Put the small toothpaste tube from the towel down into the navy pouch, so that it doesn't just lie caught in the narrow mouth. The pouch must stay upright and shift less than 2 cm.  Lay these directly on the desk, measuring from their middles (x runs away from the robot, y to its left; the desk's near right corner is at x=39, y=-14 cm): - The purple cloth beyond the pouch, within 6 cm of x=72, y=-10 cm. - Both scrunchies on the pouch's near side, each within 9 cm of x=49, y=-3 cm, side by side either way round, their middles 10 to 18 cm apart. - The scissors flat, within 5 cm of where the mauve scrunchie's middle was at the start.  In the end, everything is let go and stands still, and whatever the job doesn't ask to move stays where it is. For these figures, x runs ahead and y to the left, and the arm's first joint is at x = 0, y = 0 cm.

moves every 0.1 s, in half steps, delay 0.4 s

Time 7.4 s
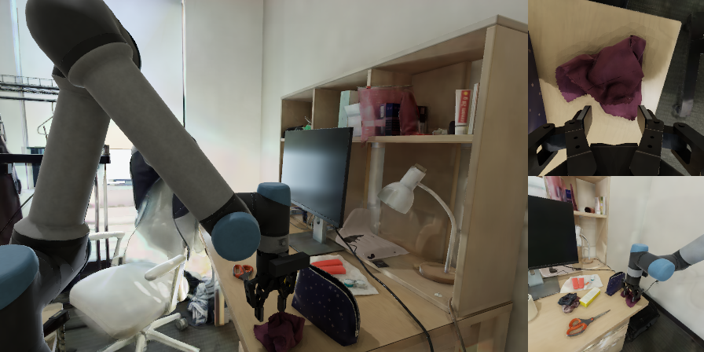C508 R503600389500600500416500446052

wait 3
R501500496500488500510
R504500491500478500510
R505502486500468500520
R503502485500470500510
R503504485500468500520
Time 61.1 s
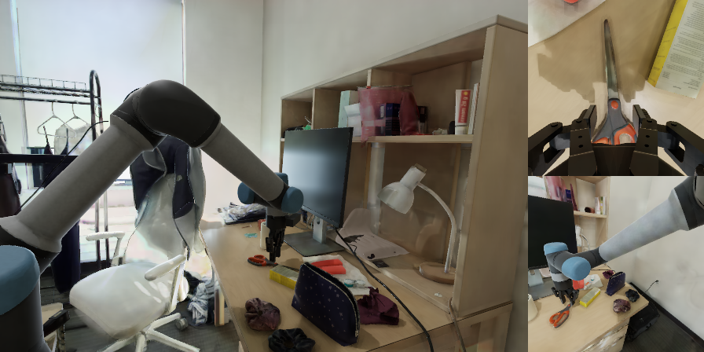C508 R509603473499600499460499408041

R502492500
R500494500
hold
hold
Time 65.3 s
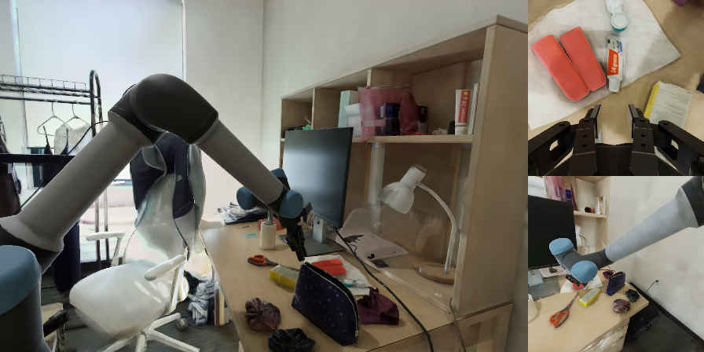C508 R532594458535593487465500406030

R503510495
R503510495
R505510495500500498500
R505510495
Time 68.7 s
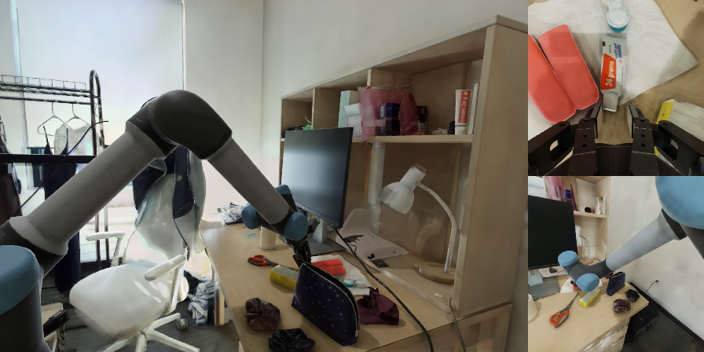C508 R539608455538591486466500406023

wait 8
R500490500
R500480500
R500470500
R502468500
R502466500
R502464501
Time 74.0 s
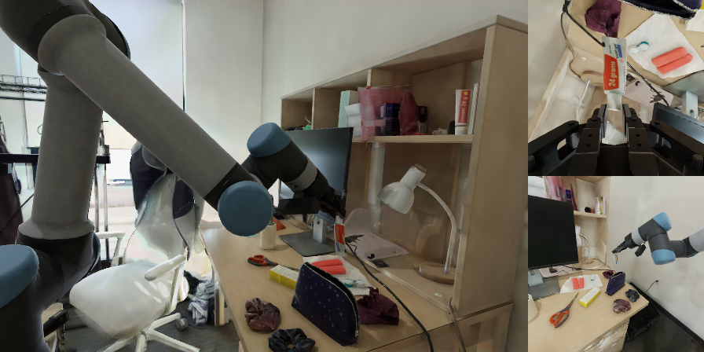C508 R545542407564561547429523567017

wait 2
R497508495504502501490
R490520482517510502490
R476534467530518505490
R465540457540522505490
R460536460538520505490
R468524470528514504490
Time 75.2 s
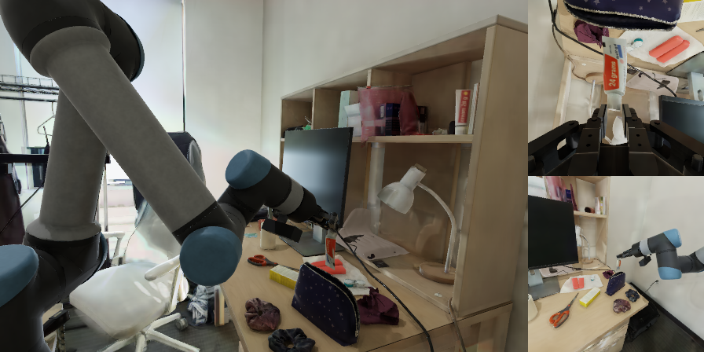C508 R539549400569551552438503579017

hold
hold
R502512500
R500522500
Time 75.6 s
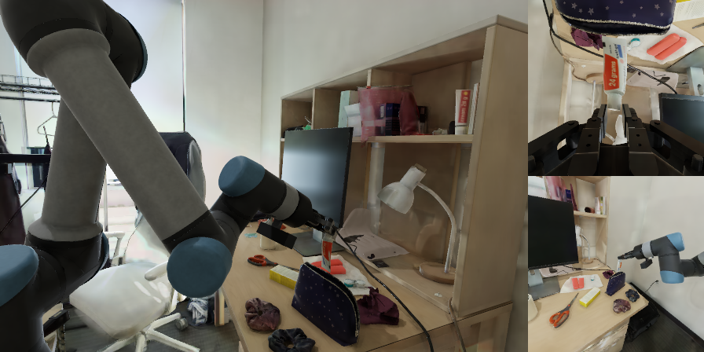C508 R537550399569550552440500580017

R500528500
R500526500
R500524500
R500524500
R498526500
R500530500
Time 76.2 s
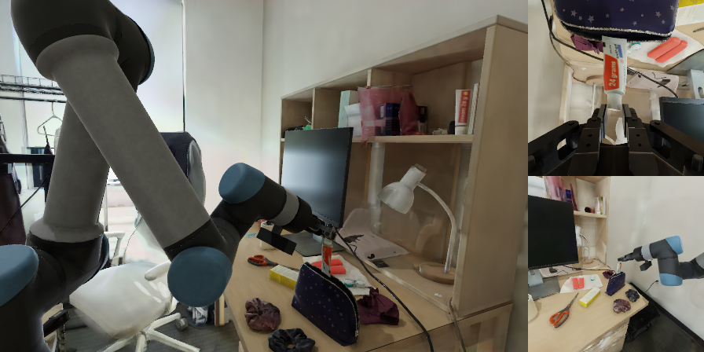C508 R538553399569550552440500580017

R498532500
R500532500
R498532500
R500534500
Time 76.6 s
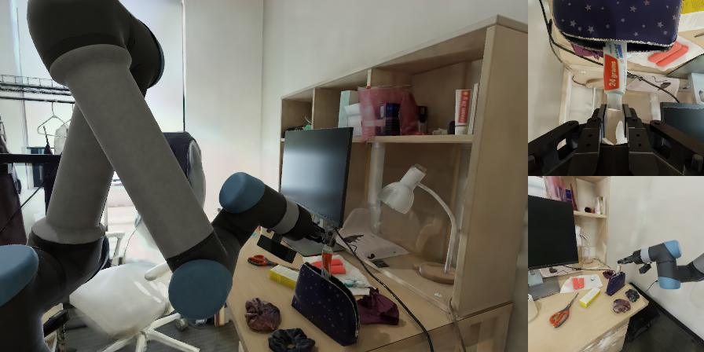C508 R538558399569550552440500580017

R498534500
R500534500
R498532500
R500532500
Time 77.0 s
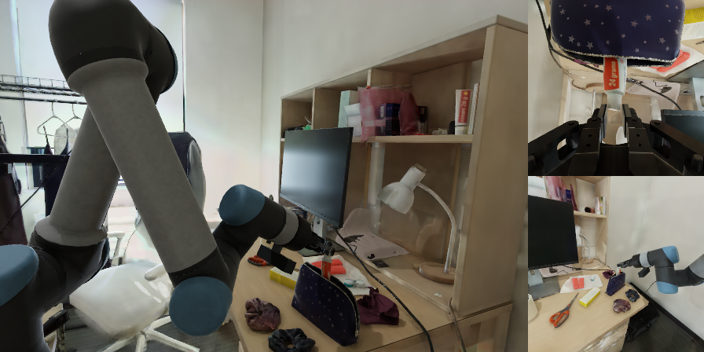C508 R538563399569550552440500580017

R500528500
R500526502499500502490
R500522502497500505490
R500522502495500505490
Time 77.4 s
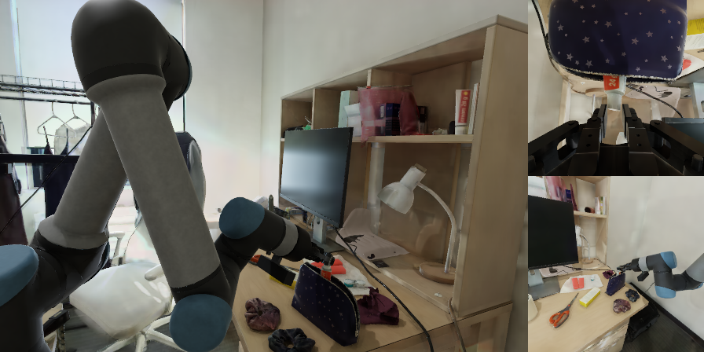C508 R538569399569550552440500580017

R502522501495500505490
R502522501
R502514501
R502508501
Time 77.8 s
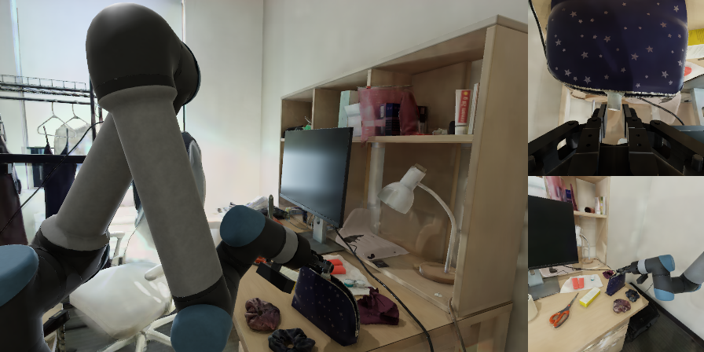C508 R538574399568552552440500580017

R502502501500500500516
R502500501500500500516
R500498502500500500516
R500498502500500500510
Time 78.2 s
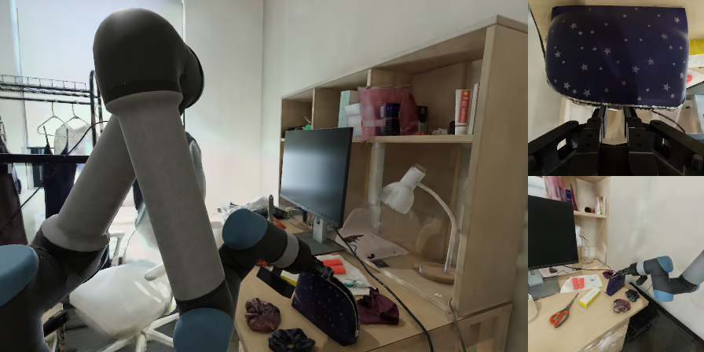C508 R538577399567554551440500580017

hold
hold
hold
hold
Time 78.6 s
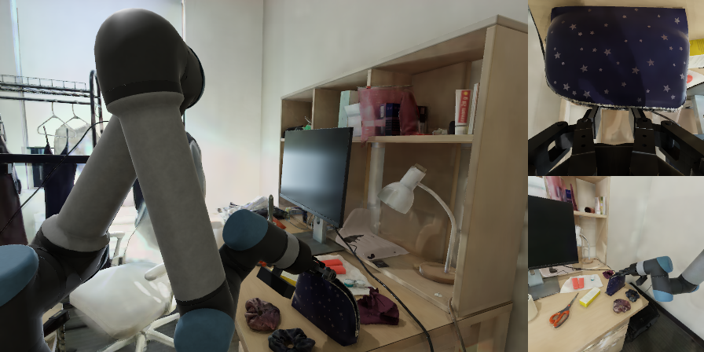C508 R538578399567554551440500580033

hold
hold
hold
hold
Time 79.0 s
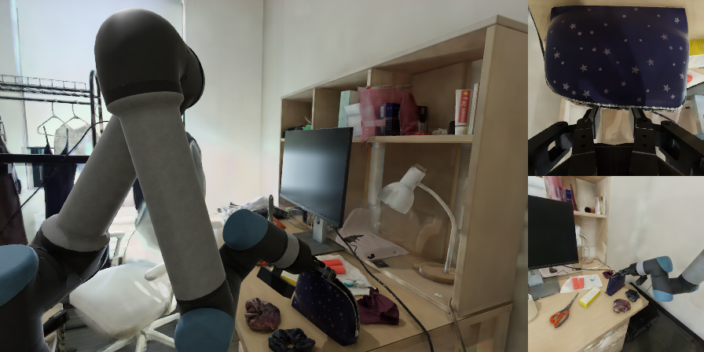C508 R538578399567554551440500580033

hold
hold
hold
R497490497
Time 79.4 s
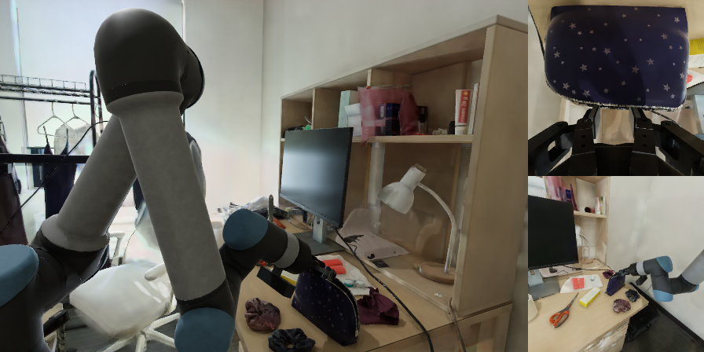C508 R538578399567554551440500580033

R495478495
R492470494
R492470494
R490472492
R488474491
R485476489
R483476488
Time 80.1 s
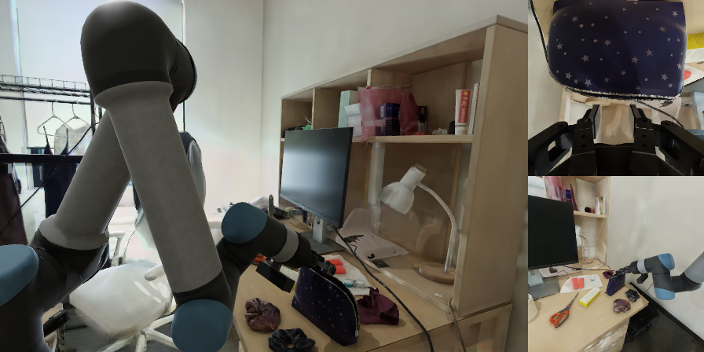C508 R537574399567554551440500580033

R483476488
R483476488
R490486492
R493494496
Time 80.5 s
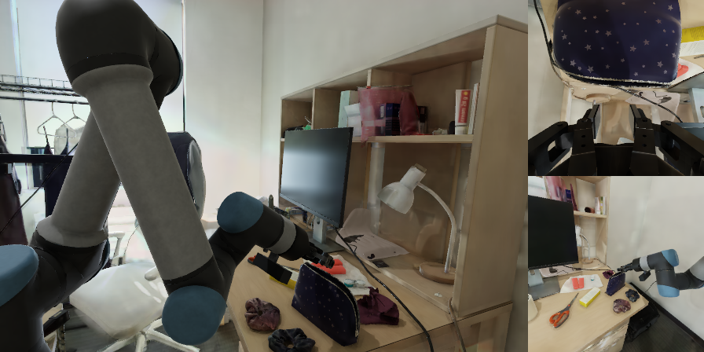C508 R535568397567554551440500580033

R498502499
R498504499
R498504499
R498504499
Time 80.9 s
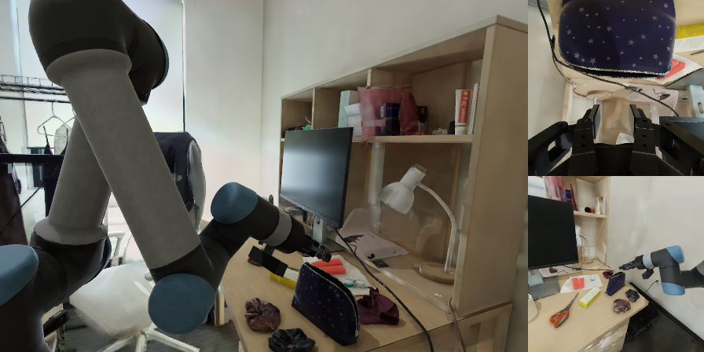C508 R533564396567554551440500580033

hold
hold
hold
hold
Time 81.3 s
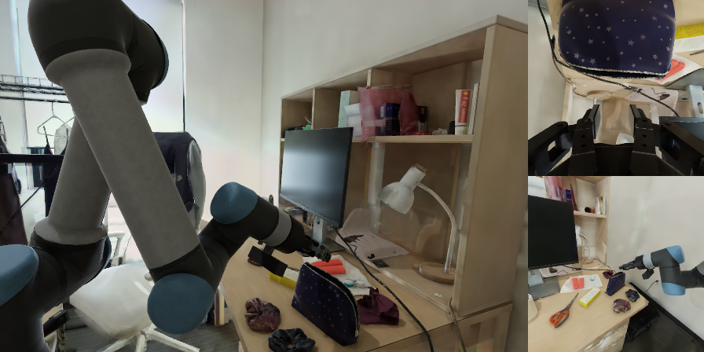C508 R533564396567554551440500580033

hold
hold
hold
hold
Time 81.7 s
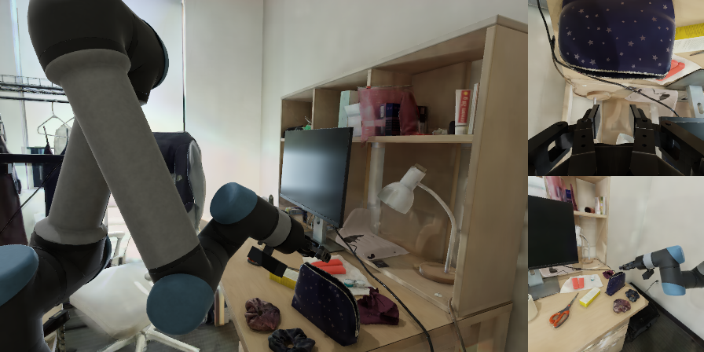C508 R533565396567554551440500580033

hold
hold
hold
hold
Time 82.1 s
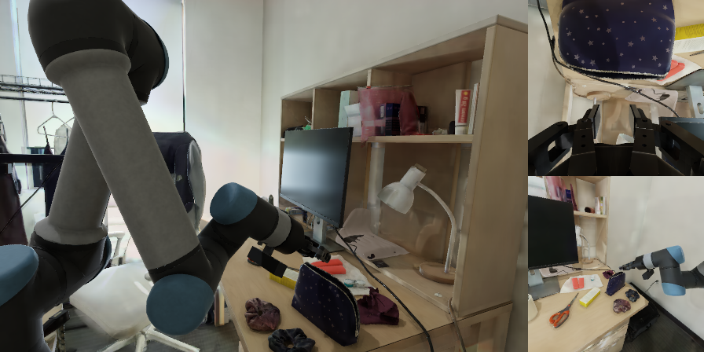C508 R533565396567554551440500580033

done
